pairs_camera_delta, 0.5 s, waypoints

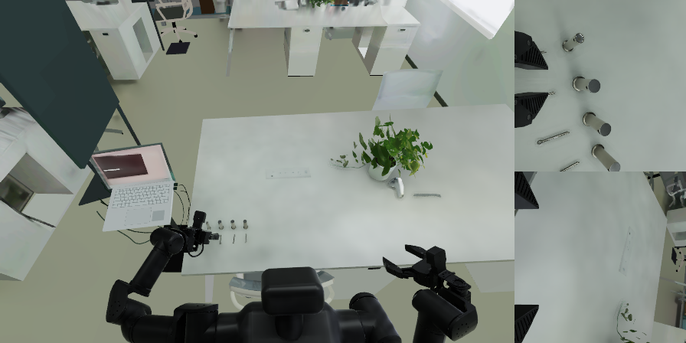R 526 314 975, -33 -18 93, 91 -34 25, 108. L -226 325 1267, 20 21 96, 96 17 -24, 29. Camera 1234, -3 -64 -77

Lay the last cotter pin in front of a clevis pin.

R: grip=+1 | L: position x=-39 y=-10 z=-30 rotation rx=+14.5 ry=-0.9 rz=+33.6 grip=+24
